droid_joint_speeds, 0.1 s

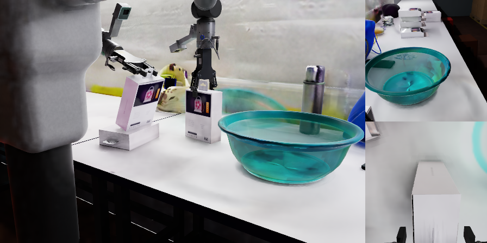R joints 104 4 -127 -52 53 43 66, 533 -52 157, 0 0 -100, 99 -17 0, 70. L joints -94 62 117 -106 -70 -9 -43, 370 37 228, 1 -93 -36, -100 0 -1, 40. Camera -368 -654 333, 77 59 -25, 61 -80 0

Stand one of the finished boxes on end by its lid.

[0.00, 0.00, 0.00, 0.00, 0.00, 0.00, 0.00, 0.00, 0.27, 0.16, 0.01, 0.36, -0.23, -0.66, -0.52, 1.00]
